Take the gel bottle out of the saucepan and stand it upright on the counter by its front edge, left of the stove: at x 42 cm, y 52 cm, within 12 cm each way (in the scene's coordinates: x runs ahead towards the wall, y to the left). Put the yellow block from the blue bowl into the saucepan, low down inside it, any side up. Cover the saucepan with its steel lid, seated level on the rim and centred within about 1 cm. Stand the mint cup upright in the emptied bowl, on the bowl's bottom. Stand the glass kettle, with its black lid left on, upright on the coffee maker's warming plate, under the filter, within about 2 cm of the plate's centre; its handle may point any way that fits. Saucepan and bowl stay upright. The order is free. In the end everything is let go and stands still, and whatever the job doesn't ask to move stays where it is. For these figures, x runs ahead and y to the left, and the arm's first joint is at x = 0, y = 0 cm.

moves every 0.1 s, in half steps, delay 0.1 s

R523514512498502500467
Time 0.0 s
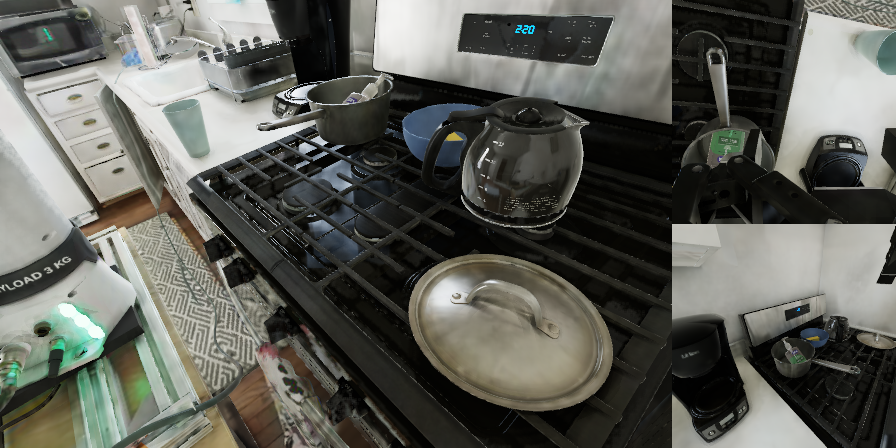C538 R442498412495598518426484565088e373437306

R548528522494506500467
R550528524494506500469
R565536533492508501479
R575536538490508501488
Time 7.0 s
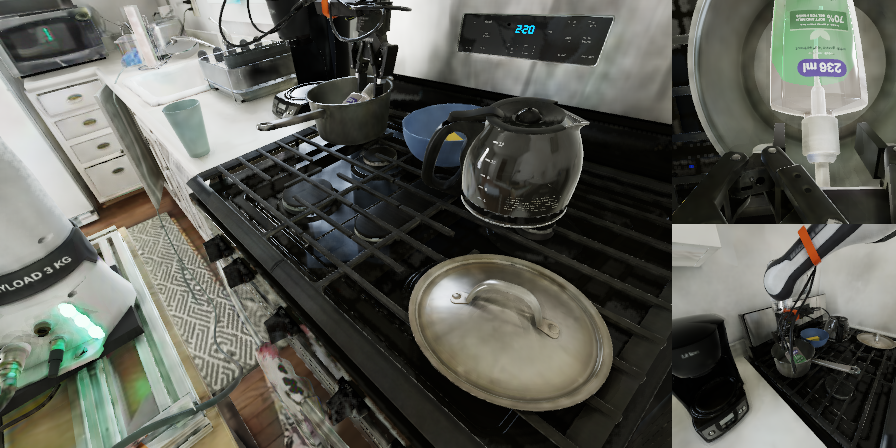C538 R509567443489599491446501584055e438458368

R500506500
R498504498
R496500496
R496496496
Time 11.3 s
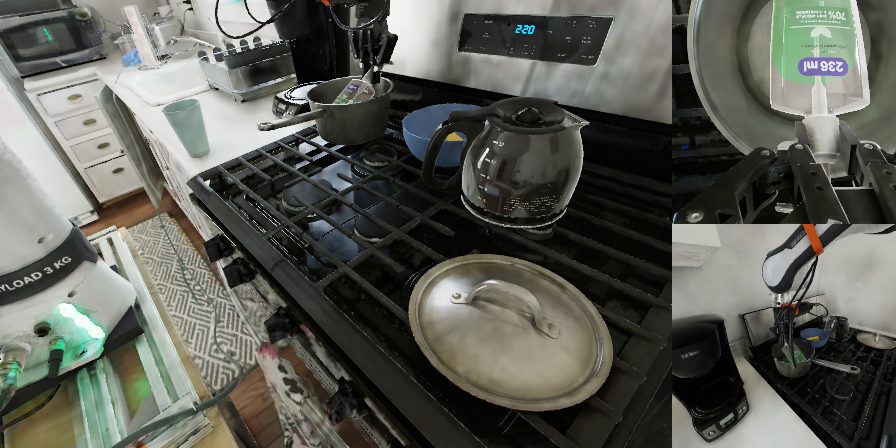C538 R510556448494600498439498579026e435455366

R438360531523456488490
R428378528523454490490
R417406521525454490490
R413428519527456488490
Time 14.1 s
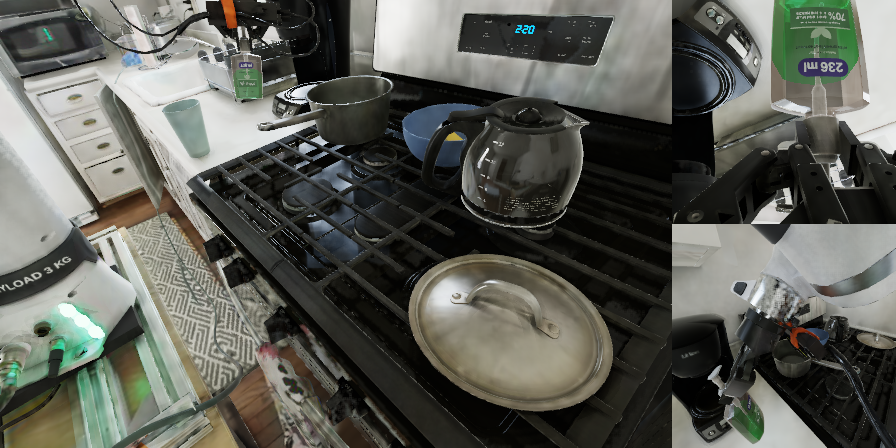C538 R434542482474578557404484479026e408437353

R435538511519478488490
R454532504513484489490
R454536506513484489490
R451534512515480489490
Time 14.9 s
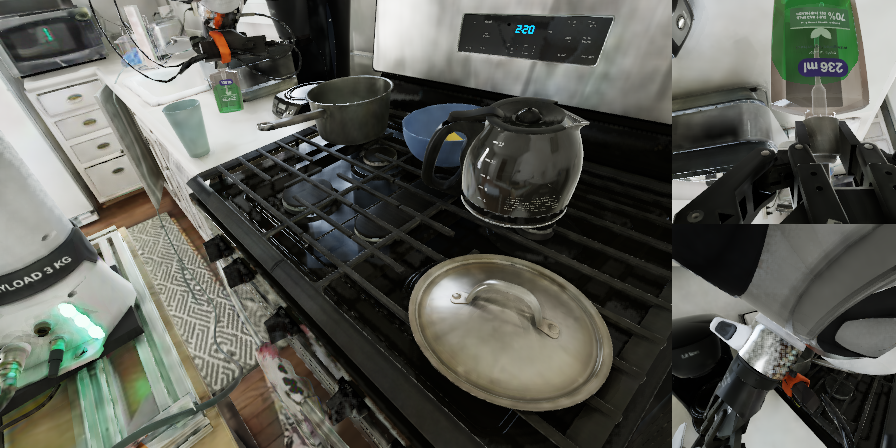C538 R412553490459566563413492451026e412442361

R470536525513484491490
R480534522511488491490
R483530517509490491490
R481528514509492491490
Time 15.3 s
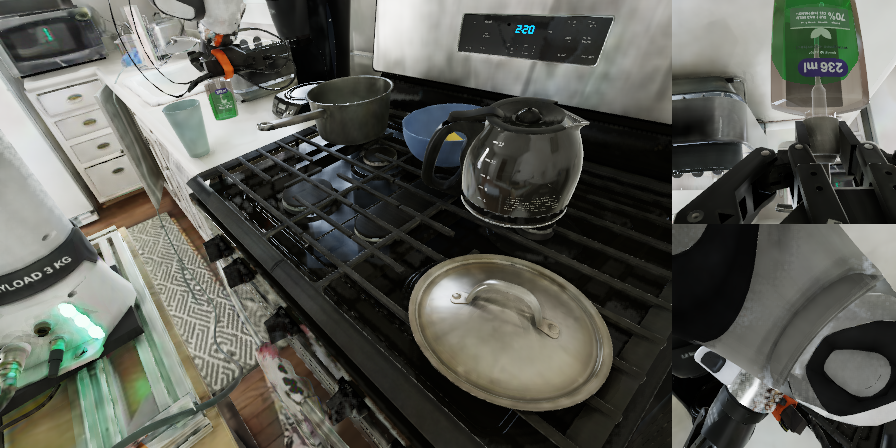C538 R407557494455563563417495445026e416445366

R487520507505494492490
R492522503503496492490
R498520500503498492490
R498520498503500492490
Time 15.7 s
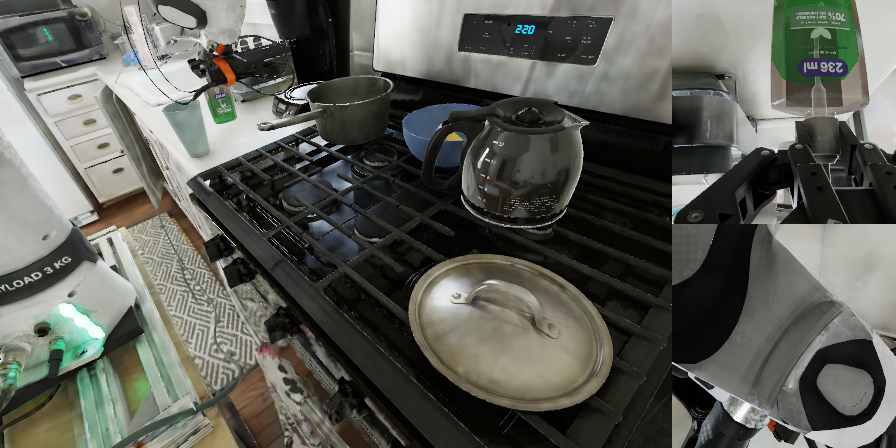C538 R405560496452561564419497442026e418448369

R502516496501500492490
R501518494499500492490
R503518492499502492490
R505520492499502492490
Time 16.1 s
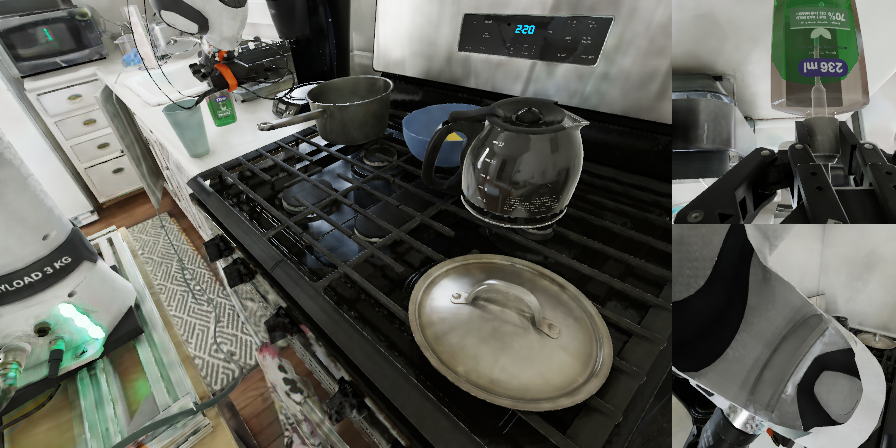C538 R404563497451559564419497441026e419450371

R505522490499502490490
R505518490499502490490
R507512489499502490490
R507510489497502490490
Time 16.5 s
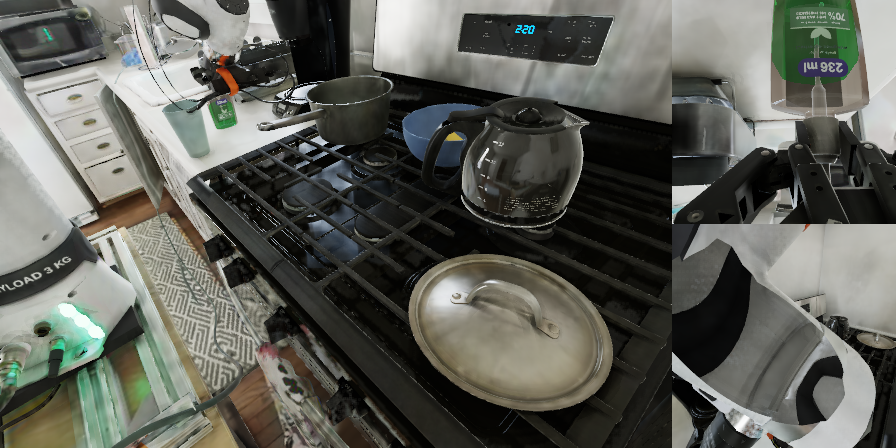C538 R404564497451559564419497441026e420450372

R507508487497502490490
R507508487497502490490
R507508485497502490490
R505508486497502490490
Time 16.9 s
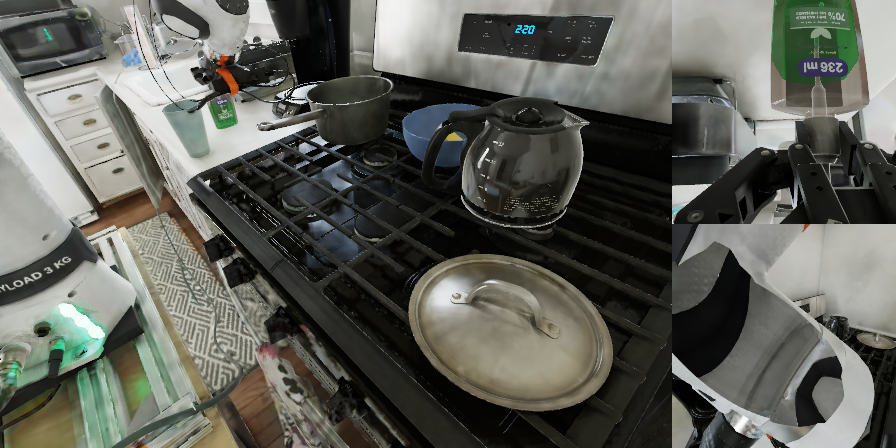C538 R404564498452559564419498441026e420450372

R505508486497502492490
R507508485498500494490
R507508483
R507508483
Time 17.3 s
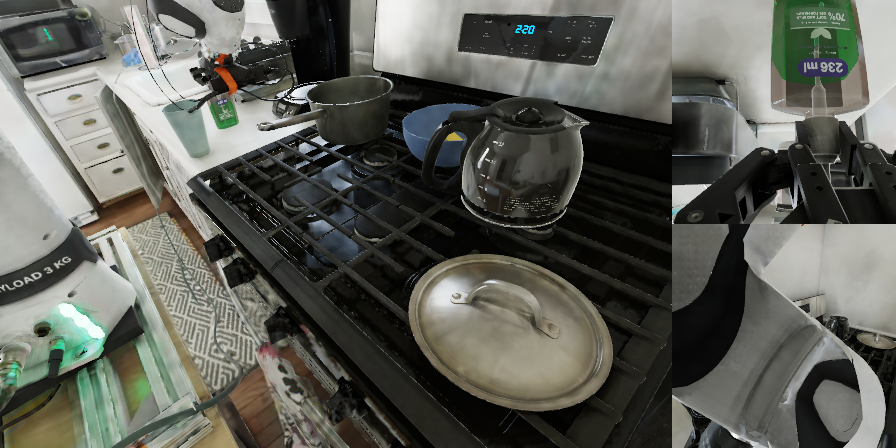C538 R404565498454561565419500442026e419450372

R505506484
R505506486
R505506486
R503506488
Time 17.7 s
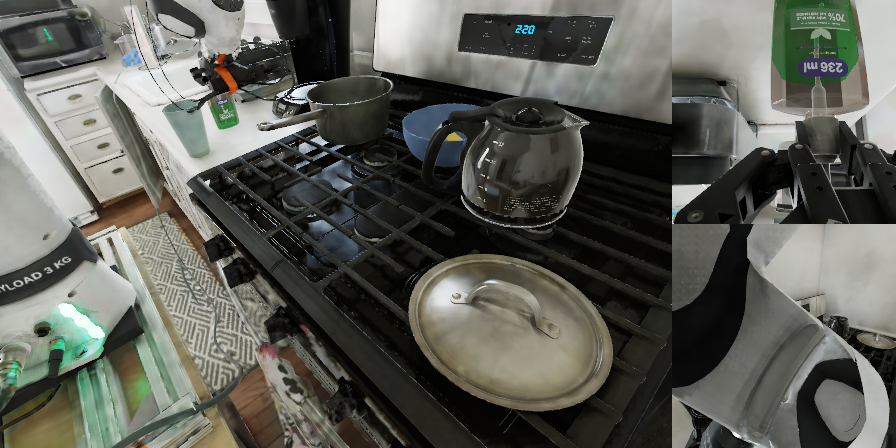C538 R404565497454561565419501442026e419450372

R503506488
R501506490
R499506490
R499506490
R499506490498500500529
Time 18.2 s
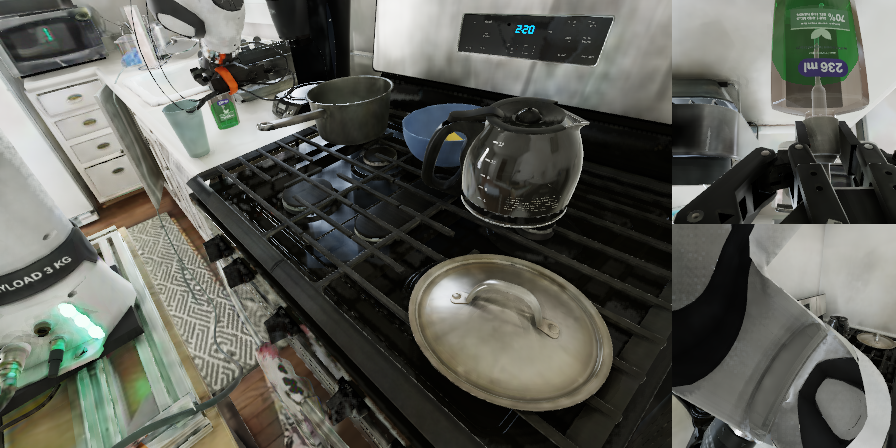C538 R405565497455561565419501442026e419450372

R499506490498500500529
R499506492498500500529
R496500496500498502522
R494494502502498502513
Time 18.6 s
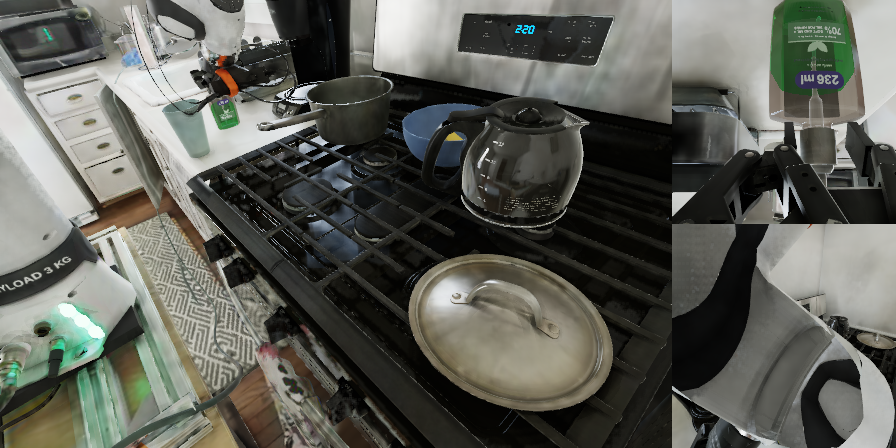C538 R405567495455563564418500442051e419450372

R495486510502498502505
R495484512
R495484512
R493486511
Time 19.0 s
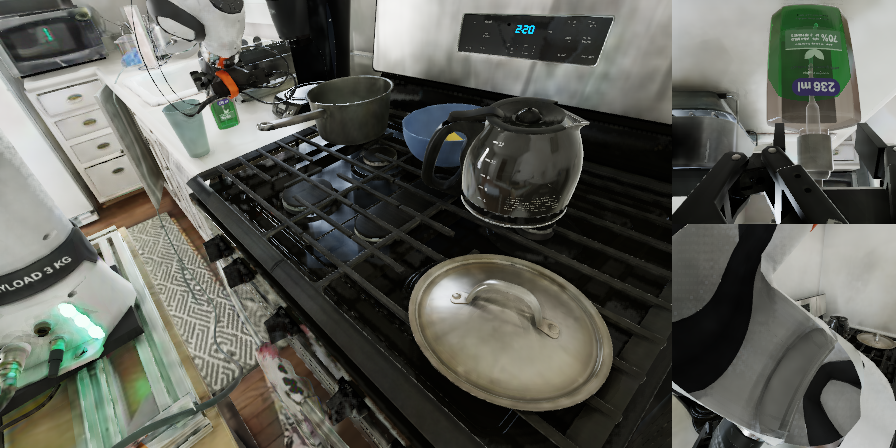C538 R405567495456563564418501442055e419450371

R493490509
R495494506
R496498504
hold
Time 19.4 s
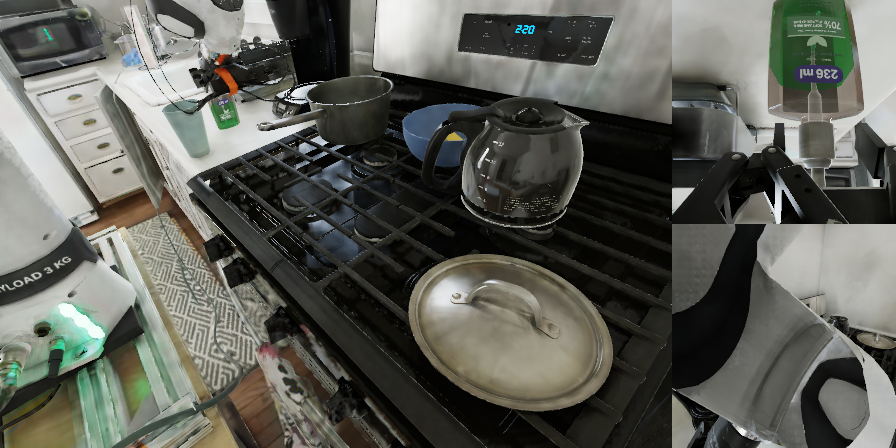C538 R405565496455562564419501442055e419449371

hold
hold
R514484481
R527464464
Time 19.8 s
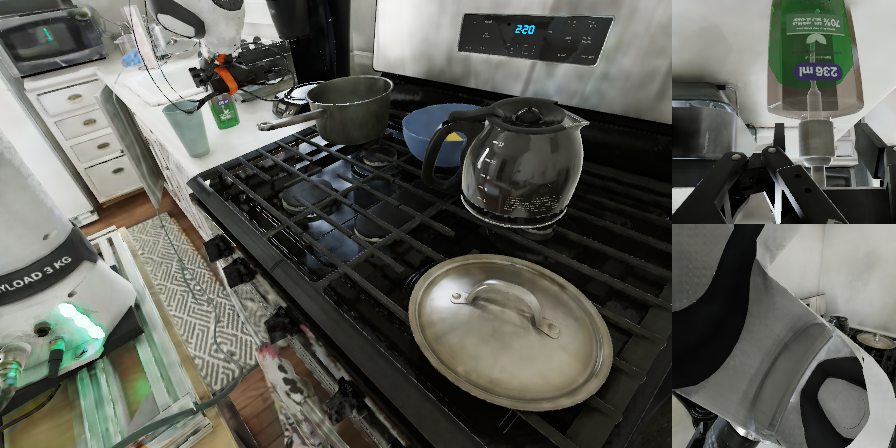C538 R405564496454562564419500442055e418448370

R548452446498502498500
R562446429496502496500
R558456427494502497500
R564468422491504493500
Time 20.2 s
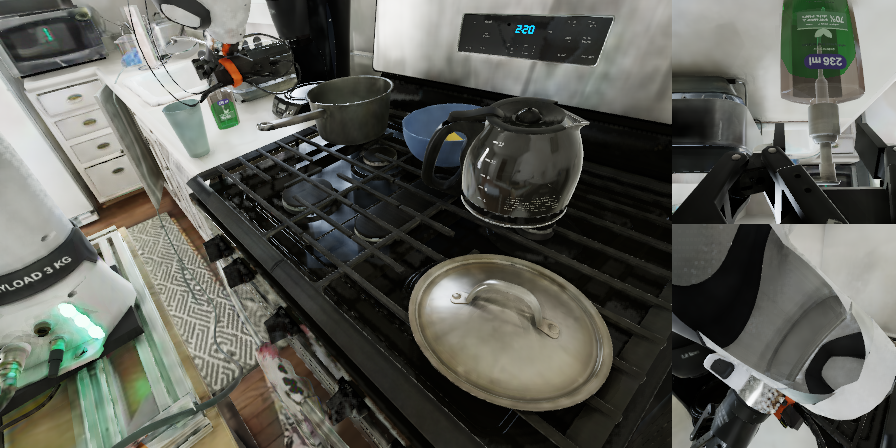C538 R413558490455563564418500442055e417445365

R568480422487504491500
R574488422485506491500
R557492435489504493500
R559494437489504493500
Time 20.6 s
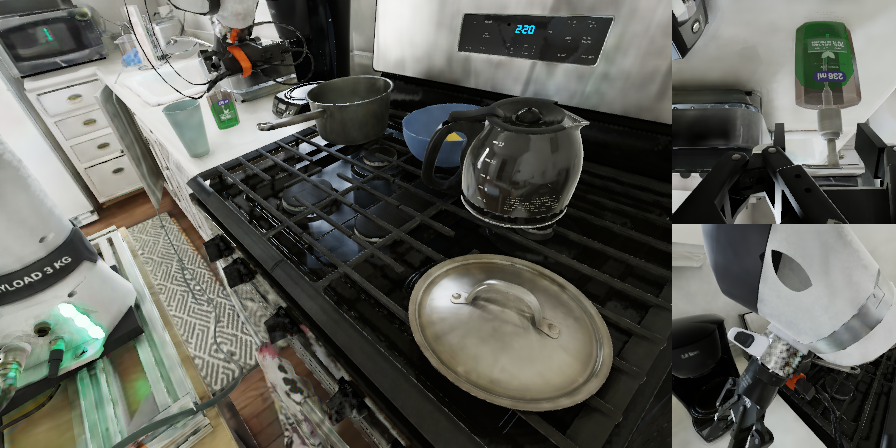C538 R423555483459567562417501444055e414441359

R563498437487504491500
R575498432485506491500
R559498443489506493500
R561498441489506493500
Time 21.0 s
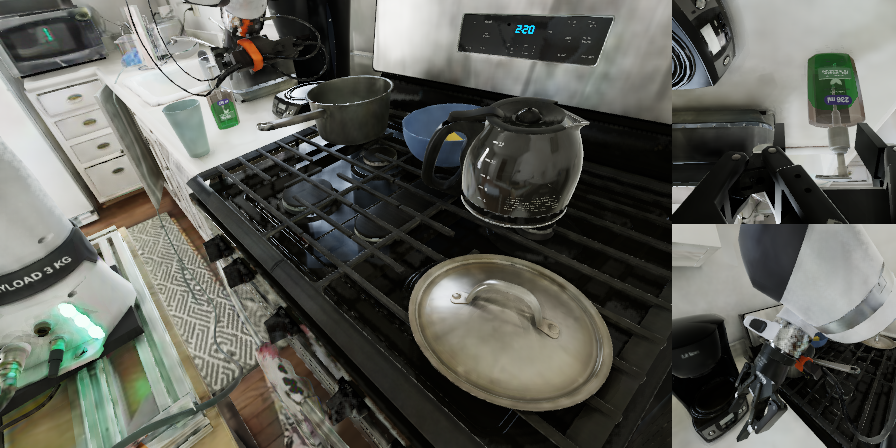C538 R433555476464573559415501447055e413439356

R563498439487506493500
R573500434485506491500
R558498445489504493500
R560498445489504493500
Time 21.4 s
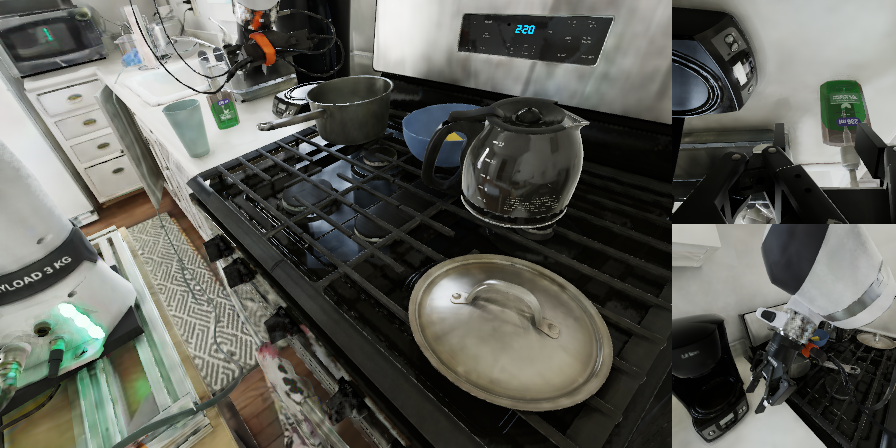C538 R444555469469578555414501449055e413438353

R563498441489506493500
R571498436487506491500
R558498445490506495500
R557496443490506495500
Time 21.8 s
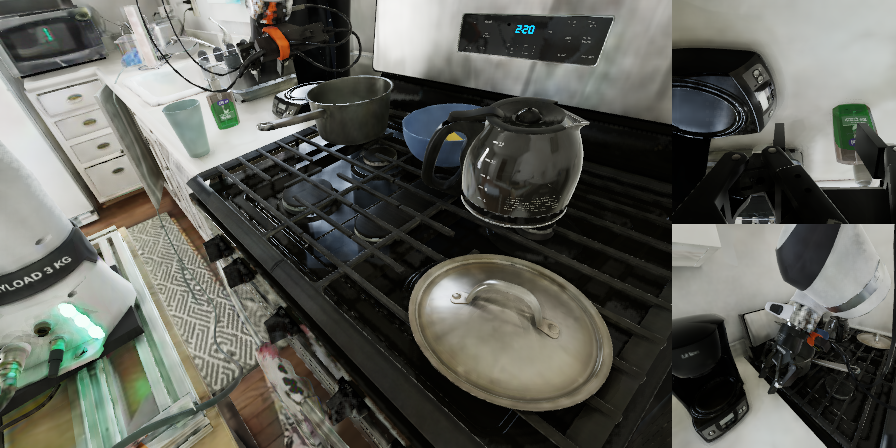C538 R454555463474582552412502452055e413438351

R561498443489506493500
R569498436487506493500
R554496447490504495500
R556496445490506495500
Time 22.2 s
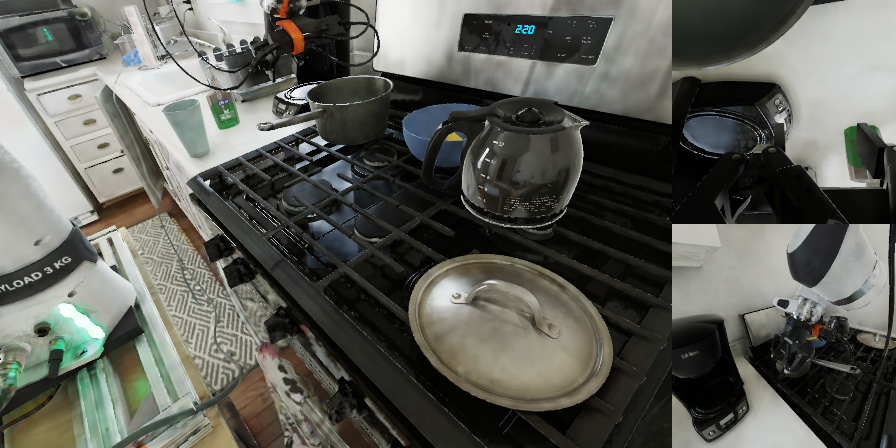C538 R464555456478585547411502455055e414437349

R562494445489506493500
R569494442489506493500
R556494453492506495500
R558494453492506495500
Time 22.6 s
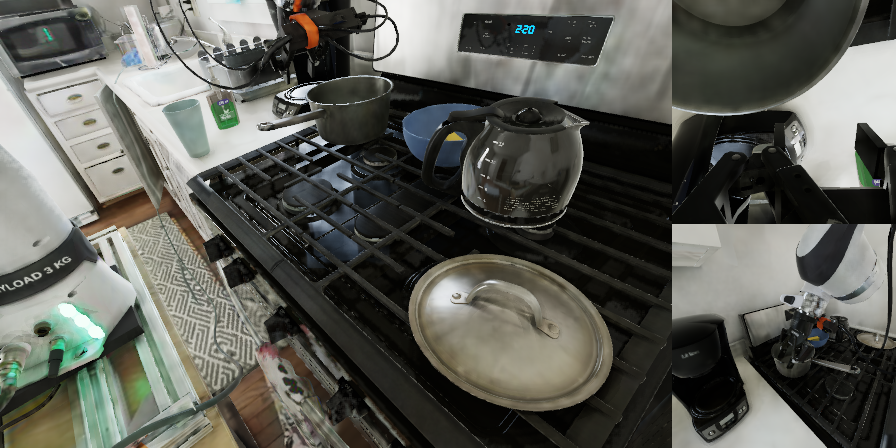C538 R473555448483589543409504458055e415437348

R564492452492506495500
R572492448490506495500
R559492457492504497500
R563492457492504497500
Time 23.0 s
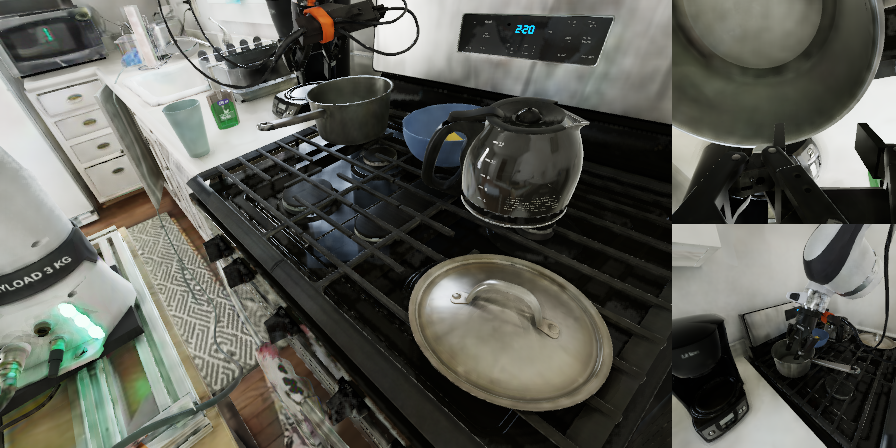C538 R483555441488591539408504461055e415437346

R567492456490506495500
R574494452489506493500
R561496463492504497500
R563498461492504497500
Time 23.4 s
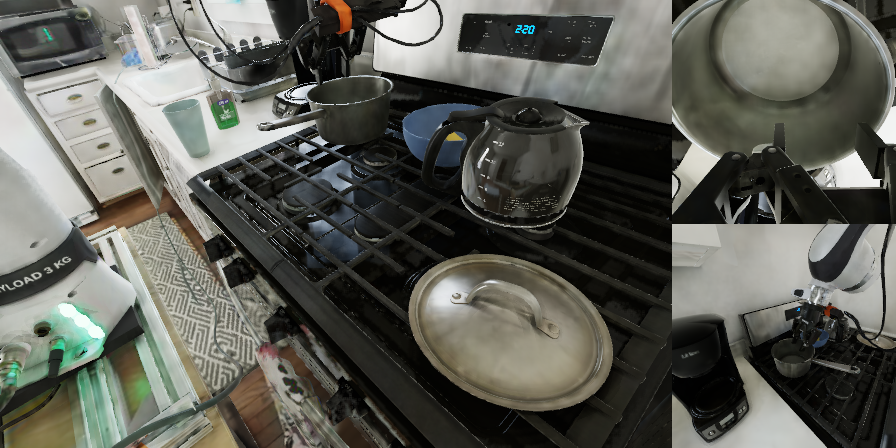C538 R492554434493594535407506464055e417437345

R569498458490506497500
R578500453488508495500
R565504466490506497500
R567506466490504497500
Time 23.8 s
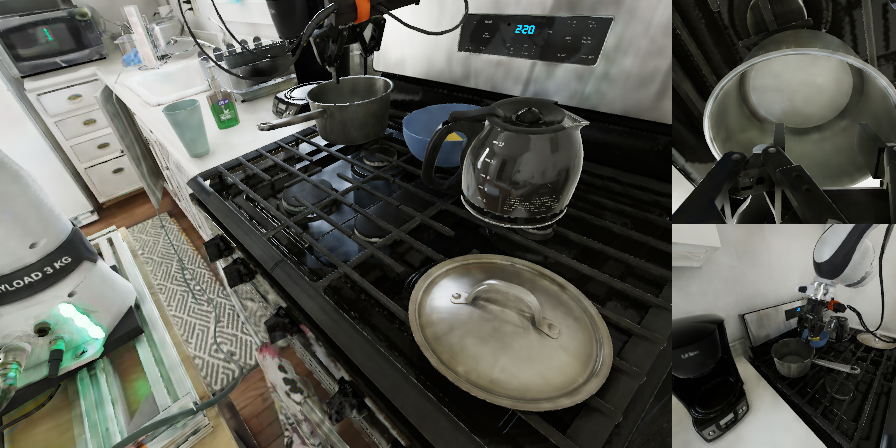C538 R502552426497596529406507468055e418437344

R571506464488504497500
R581506457488506495500
R567506466490506497500
R571506466490506497500
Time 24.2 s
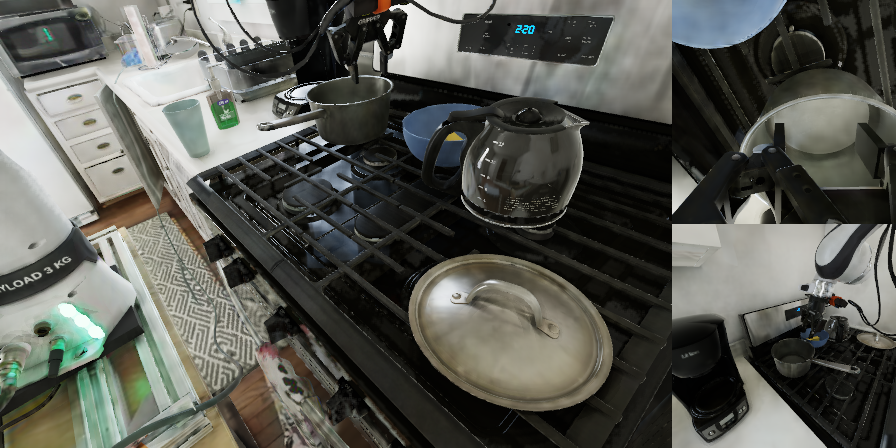C538 R511552419502597524405509471055e421438344

R573506464488506495500
R583506457486506495500
R568506468488504497500
R571508466488504497500
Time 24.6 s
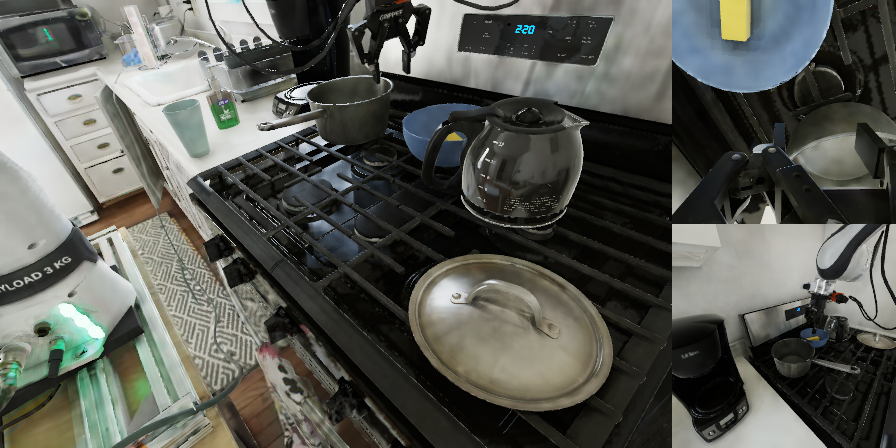C538 R521551412506598517404510474055e424439345

R575510464488506495500
R581510459486506495500
R567510466488506497500
R564514473488504497500
